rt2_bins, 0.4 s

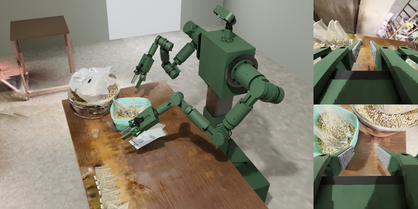R 447 -364 177, 51 5 -86, 10 -99 0, 60. L 664 158 202, 76 -21 -62, -6 -97 25, 26. Camera 953 1475 1314, -28 -78 -56, -94 34 0

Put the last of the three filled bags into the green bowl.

0 128 128 128 128 128 128 71 171 197 117 129 129 198 171
